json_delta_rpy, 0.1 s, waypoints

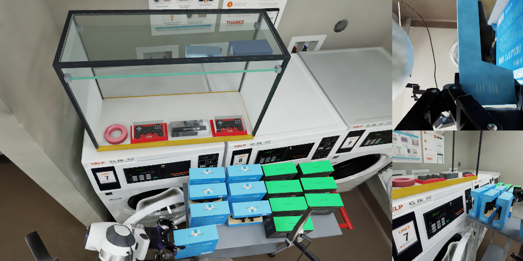R 208 -33 25, 5 -85 -52, 99 10 -8, 56. Camera 4 -12 1028, 58 -8 -81, -5 -100 7

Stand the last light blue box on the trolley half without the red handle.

{"arm": {"position": {"x": 20.3, "y": -22.5, "z": -9.7}, "rotation": {"roll": 1.8, "pitch": -4.3, "yaw": -0.9}, "grip": 0.19}}
